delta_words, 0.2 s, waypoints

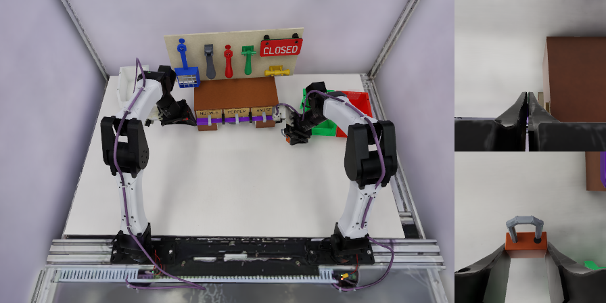R 208 903 559, -55 83 8, 9 -4 100, 38. L -150 862 601, 26 97 1, -6 1 100, 0. Camera 957, -2 87 49, 100 3 0

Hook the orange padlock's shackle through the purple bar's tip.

R left 21 up 20 away 31 tipaway 4 cw 1 tipleft 18 close 15 L tipaway 0
